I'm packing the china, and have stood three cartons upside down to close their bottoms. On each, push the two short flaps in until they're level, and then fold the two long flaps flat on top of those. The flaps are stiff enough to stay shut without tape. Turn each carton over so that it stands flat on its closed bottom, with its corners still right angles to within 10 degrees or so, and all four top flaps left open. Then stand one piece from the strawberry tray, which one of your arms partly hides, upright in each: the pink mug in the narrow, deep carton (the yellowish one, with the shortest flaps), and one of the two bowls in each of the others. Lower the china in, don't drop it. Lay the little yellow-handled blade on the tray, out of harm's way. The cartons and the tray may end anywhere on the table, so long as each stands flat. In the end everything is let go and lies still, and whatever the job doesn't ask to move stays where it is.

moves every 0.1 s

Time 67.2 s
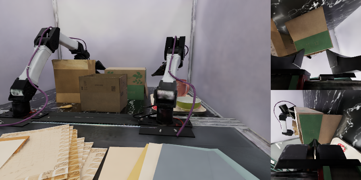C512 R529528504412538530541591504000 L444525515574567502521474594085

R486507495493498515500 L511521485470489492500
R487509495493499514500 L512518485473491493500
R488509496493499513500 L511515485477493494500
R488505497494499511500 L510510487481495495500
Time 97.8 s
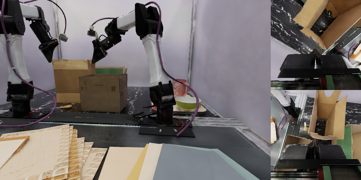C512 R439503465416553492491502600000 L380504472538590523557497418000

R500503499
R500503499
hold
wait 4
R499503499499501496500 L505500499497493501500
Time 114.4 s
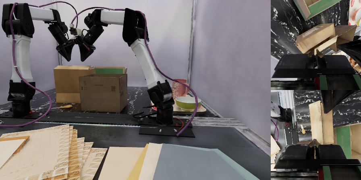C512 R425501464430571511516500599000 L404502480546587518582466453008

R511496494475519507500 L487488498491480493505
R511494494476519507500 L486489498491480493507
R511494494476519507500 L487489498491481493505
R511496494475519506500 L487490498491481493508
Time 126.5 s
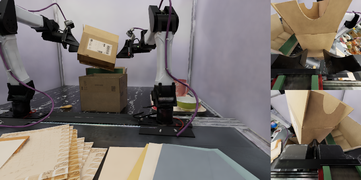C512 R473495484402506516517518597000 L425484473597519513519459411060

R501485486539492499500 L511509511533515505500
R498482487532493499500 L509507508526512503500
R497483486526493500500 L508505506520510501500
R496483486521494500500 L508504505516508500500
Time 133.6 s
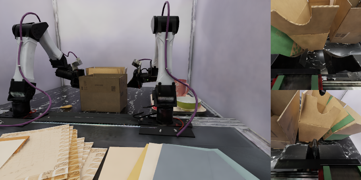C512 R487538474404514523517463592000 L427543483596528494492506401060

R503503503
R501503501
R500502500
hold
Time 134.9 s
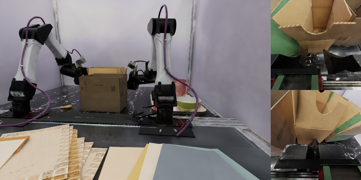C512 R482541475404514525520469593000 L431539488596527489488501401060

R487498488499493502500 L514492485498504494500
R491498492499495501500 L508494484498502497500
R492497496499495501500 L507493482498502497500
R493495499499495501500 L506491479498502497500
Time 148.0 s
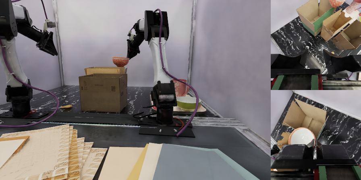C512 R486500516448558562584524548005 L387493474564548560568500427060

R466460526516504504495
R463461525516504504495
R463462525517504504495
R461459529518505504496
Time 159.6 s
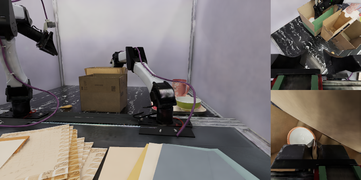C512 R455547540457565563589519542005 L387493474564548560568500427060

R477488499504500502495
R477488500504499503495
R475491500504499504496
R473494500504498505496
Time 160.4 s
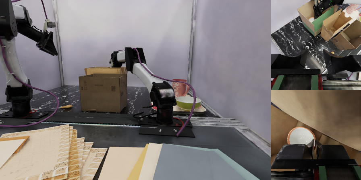C512 R454547540460565565590516540005 L387493474564548560568500427060

R474506498503497505495
R476506495501497504495
R476506495501497504495
R477506493500497503495
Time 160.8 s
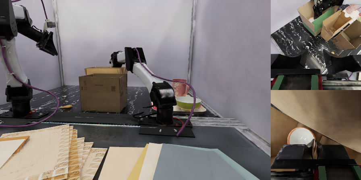C512 R454547541460563566590516540006 L387493474564548560568500427060

R477506493500497503516
R477506493500497503516
R477506493500496503514
R483505494500497502500
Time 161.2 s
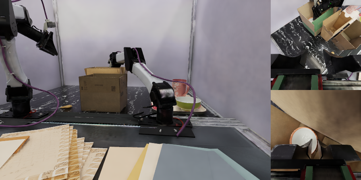C512 R451547541459562567590516541021 L387493474564548560568500427060

R487506494499497502500
R488507494498497502500
R489505493498497501500
R489504493498497501500
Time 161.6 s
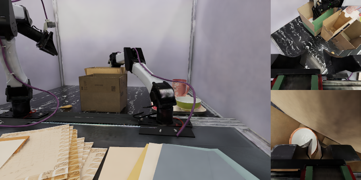C512 R451547542459561567590517540021 L387493474564548560568500427060

R489504493498497501500
R490504493498497501500
R491503494498497501500
R492504494498497501500
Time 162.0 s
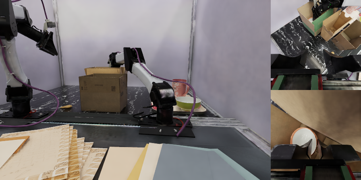C512 R449547541457561567589518541021 L387493474564548560568500427060

R495504495
R497505495
R498505496
R499505496
R499505496
R499505496
R499505496
R499505497
R499505497
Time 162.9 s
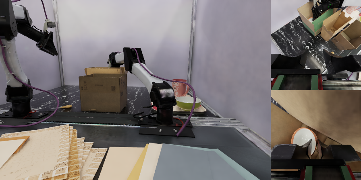C512 R448547541456561566589518542021 L387493474564548560568500427060

R499505497
R499504497
R499504497
R499504497
R499504497
R499503497
R499503497
R499503497
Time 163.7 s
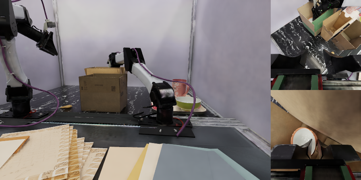C512 R448548540456561565588518543021 L387493474564548560568500427060

R500503498
hold
R505498504501503499500
R506498504502503498500
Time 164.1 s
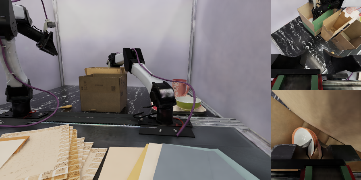C512 R447549539453562563587520544021 L387493474564548560568500427060

R506498504501503498500
R508498505501503498500
R511497506501502498500
R513496507502502498500
R516496508502502499500
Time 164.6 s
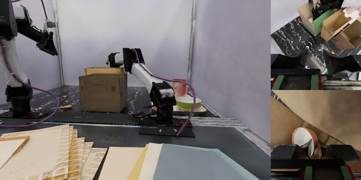C512 R447549539454562563587520544021 L387493474564548560568500427060

R518496509502502499505
R521495510502502499505
R524495511501502499505
R527495512501503498500
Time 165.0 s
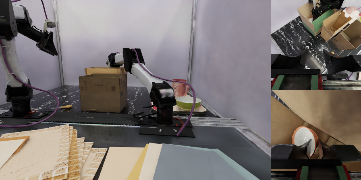C512 R446548539453562563587521544026 L387493474564548560568500427060

R527494512502503498500
R527494512502503498500
R527494512502503498500
R527494512502503498500
R527495512502503498500
R524495511501502498500
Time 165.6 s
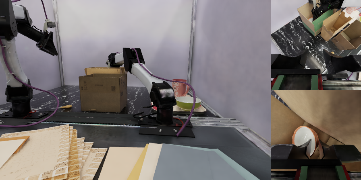C512 R446549538452562562586520546027 L387493474564548560568500427060

R523495511501503499500
R522494512502505499500
R514491512504505500500
R500487508505502500500
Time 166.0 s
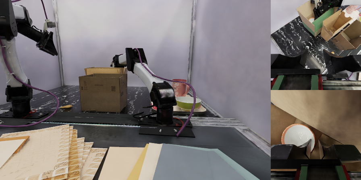C512 R455552540455566560588521543027 L387493474564548560568500427060

R492480507507501501500
R490478507507501502500
R490480506506500502500
R491480505506500502500
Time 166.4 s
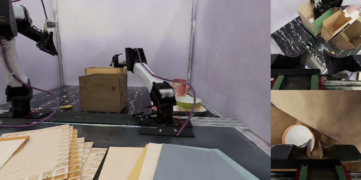C512 R454551540456565562588519542027 L387493474564548560568500427060

R494483505505500502500
R499493502
R502496501
R502497500
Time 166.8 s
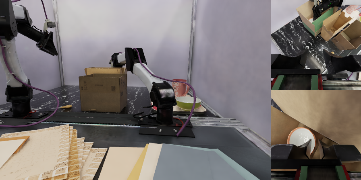C512 R452548542455562565588519543027 L387493474564548560568500427060

R502498499
R502498499
R502499499
R502500499
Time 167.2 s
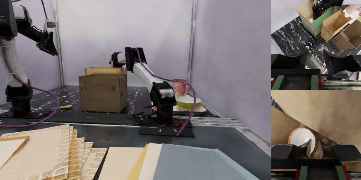C512 R452547542455561565588519543027 L387493474564548560568500427060

R502503499
R502505499
R501506499
R501506499
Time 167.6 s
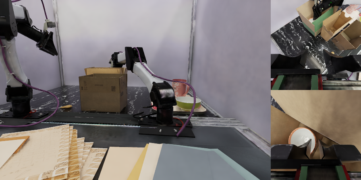C512 R452547541455562565588519543027 L387493474564548560568500427060

R500503499
R500503499
R500503499
hold
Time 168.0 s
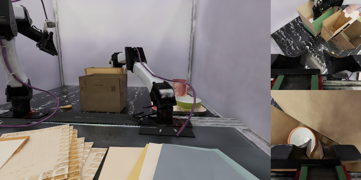C512 R452548541455562564588519543027 L387493474564548560568500427060

hold
R499498501
R499496501
R499497501
R500488500
R501480499501501501500
R502470497
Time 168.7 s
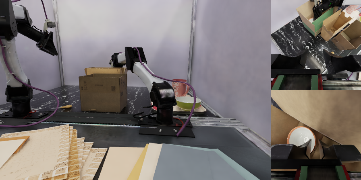C512 R453548541455563564588519543027 L387493474564548560568500427060

R503459494502501501500
R503450489
R504447484503501500500
R504456475501501499500
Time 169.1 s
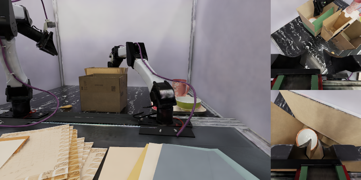C512 R453536540454559567588519544027 L387493474564548560568500427060

R505472467498501496500
R503489462494500494500
R499498461492500492500
R497504464491499492500
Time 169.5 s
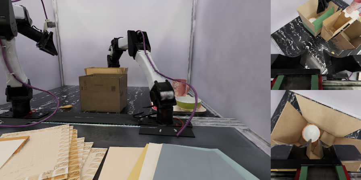C512 R454523530456560567588516544027 L387493474564548560568500427060

R498508466490499491500
R499510471492500493500
R500510474495500495500
R502510474495501496500
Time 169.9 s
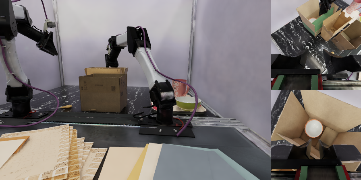C512 R453522522457564564589515544027 L387493474564548560568500427060

R501507475496501497500
R502508476496501497500
R502509477496501497500
R503507478495500496500
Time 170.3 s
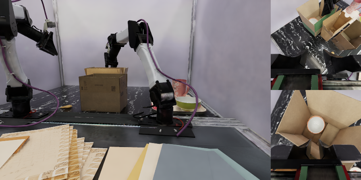C512 R453520516457565563588515544027 L387493474564548560568500427060

R505505481494500495500
R506497483493501495500
R507489482492501494500
R506475484494500495500
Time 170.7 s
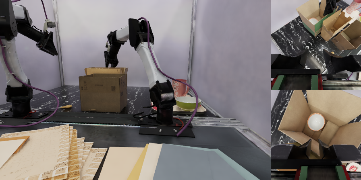C512 R455516513459567562589515544027 L387493474564548560568500427060

R504466488497500497500
R514475483497500497500
R525490476495500495500
R530501474493500494500
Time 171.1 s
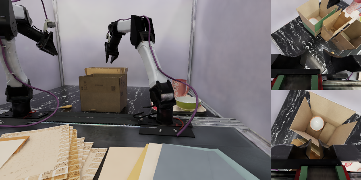C512 R456505510458565563589515544027 L387493474564548560568500427060

R536501471493500494500
R540501473495500494500
R542506470494500493500
R541510468493499493500
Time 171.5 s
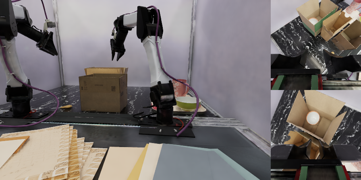C512 R469500501462567563590513541027 L387493474564548560568500427060

R539511469494498494500
R538515469493498494500
R538520469493498494500
R536522469493498494500
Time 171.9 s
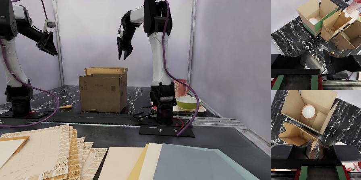C512 R479499493464569563591511540027 L387493474564548560568500427060

R535525469493498494500
R534526470493498494505
R533527471493498494505
R533528471493498494500
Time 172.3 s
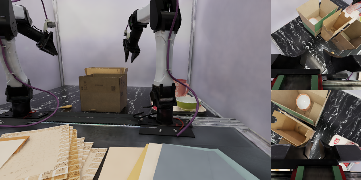C512 R492503482468573561592509538032 L387493474564548560568500427060

R523524480494497495500
R522524479494497496500
R523525478494497496500
R529531472493498495500
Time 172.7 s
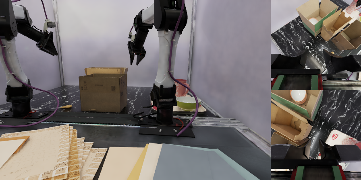C512 R500508475470575559593508537032 L387493474564548560568500427060

R523524479494498496500
R522523479495497496500
R523525478494497496500
R529532471492497495500
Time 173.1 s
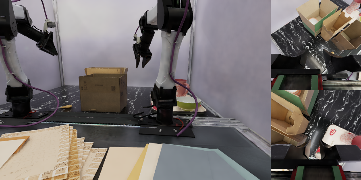C512 R508511468473576560593505536032 L387493474564548560568500427060

R522526478493497496500
R521525477493496497500
R521528474492496497500
R526533467490496496500
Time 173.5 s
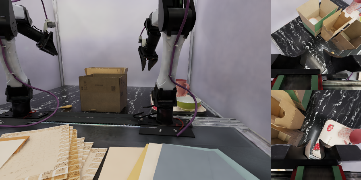C512 R515514463475576560594503535032 L387493474564548560568500427060

R520528474491497497500
R519526473491496497505
R520529471491495497505
R525535464489496497500
